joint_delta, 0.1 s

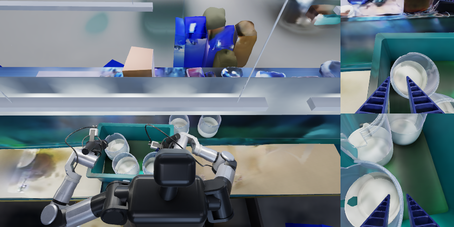R joints -54 -34 48 -108 -62 68 -100, 347 75 173, 11 62 -78, 99 -17 1, 31. L joints 20 67 31 -131 58 59 65, 397 410 284, 74 -1 -67, -1 -100 0, 32. Camera -177 6 1416, 56 -2 -82, -2 -100 2

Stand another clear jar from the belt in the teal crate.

R493445455436459535528501
